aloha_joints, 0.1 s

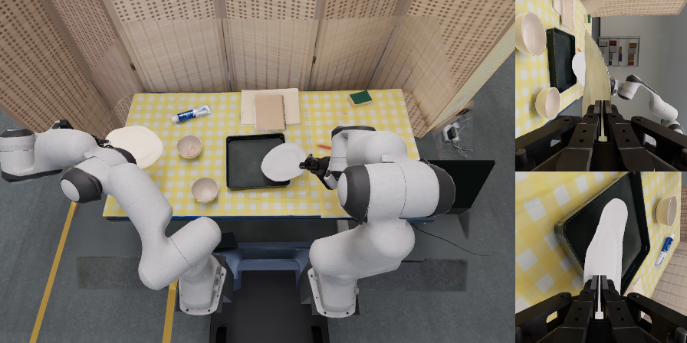R joints 3 -4 -4 -159 93 138 78, 406 -149 135, 36 67 -65, 30 58 76, 3. L joints 41 59 38 -61 -72 35 9, 417 614 281, 11 -98 -14, 2 -14 99, 3. Camera -198 3 1233, 46 3 -89, 2 -100 -2
[0.710, 1.024, 0.658, -1.068, -1.262, 0.608, 0.152, 0.03, 0.061, -0.075, -0.077, -2.782, 1.631, 2.402, 1.361, 0.03]

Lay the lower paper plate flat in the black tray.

[0.710, 1.024, 0.658, -1.068, -1.262, 0.608, 0.152, 0.00, 0.137, -0.076, 0.002, -2.756, 1.791, 2.492, 1.404, 0.00]
